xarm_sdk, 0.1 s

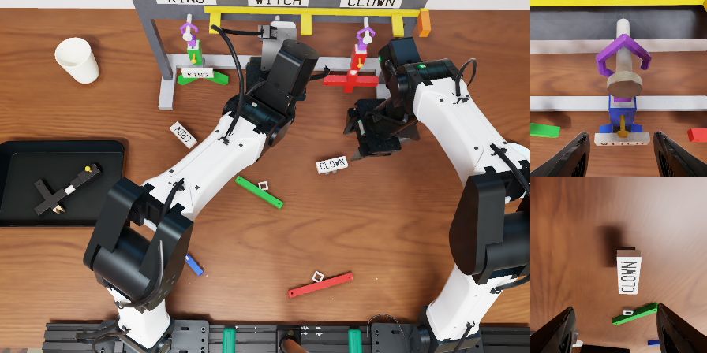R 363 -123 100, -1 37 -93, -98 -21 -7, 51. L 486 27 193, 84 -1 -54, -2 -100 0, 44. Camera 10 43 892, 34 1 -94, 1 -100 0
right.set_servo_cartesian([363.1, -122.6, 100.4, -175.5, 21.3, -76.3])
right.set_gripper_position(483)
left.set_servo_cartesian([485.9, 26.7, 193.2, -179.9, -57.5, -1.0])
left.set_gripper_position(410)

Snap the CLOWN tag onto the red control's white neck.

right.set_servo_cartesian([350.9, -114.5, 86.0, -181.1, 23.9, -75.8])
right.set_gripper_position(495)
left.set_servo_cartesian([486.6, 26.0, 194.2, -180.0, -57.5, -1.1])
left.set_gripper_position(415)
